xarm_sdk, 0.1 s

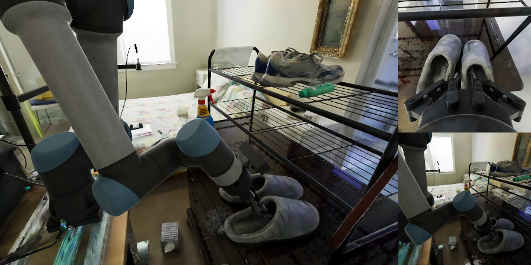R 505 -211 66, 57 1 -82, 0 -100 -1, 34. Camera 268 -540 473, 22 87 -45, 97 -26 -3
arm.set_servo_cartesian([505.0, -211.3, 65.8, -179.5, -35.1, -0.3])
arm.set_gripper_position(340)

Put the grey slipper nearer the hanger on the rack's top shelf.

arm.set_servo_cartesian([506.2, -212.3, 63.8, -179.5, -34.9, -0.8])
arm.set_gripper_position(1)
